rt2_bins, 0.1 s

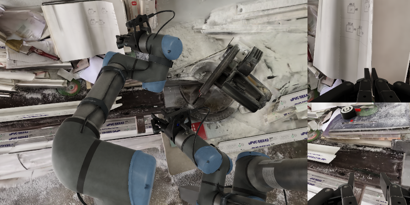R 397 -56 153, 69 36 -63, 31 -93 -19, 40. L 729 63 199, 58 56 -59, 52 -81 -26, 4. Camera 178 51 1021, 29 -11 -95, -14 -99 7

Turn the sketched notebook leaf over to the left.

0 128 128 128 128 128 128 139 122 133 133 118 127 115 255
